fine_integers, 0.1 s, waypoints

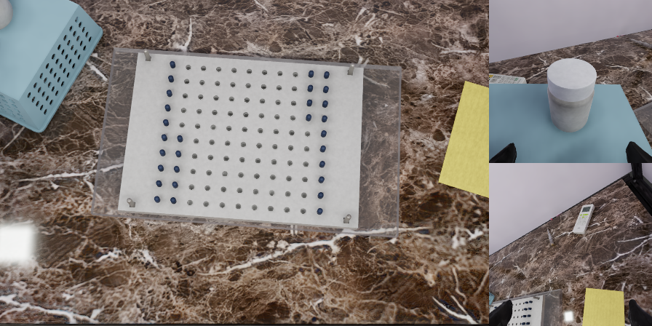R 274 -379 254, 87 17 -47, -12 -84 -53, 95. L 366 349 121, 83 -46 -31, -47 -88 6, 89. Camera 0 -4 875, 27 1 -96, 0 -100 -1
27388,-37887,25410,-23232,5322,-13098,9520,36568,34887,12063,22519,-5171,16021,8930

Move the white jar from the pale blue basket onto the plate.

27390,-37888,25415,-23231,5322,-13100,9520,37296,34819,12976,22016,-5929,16600,8810
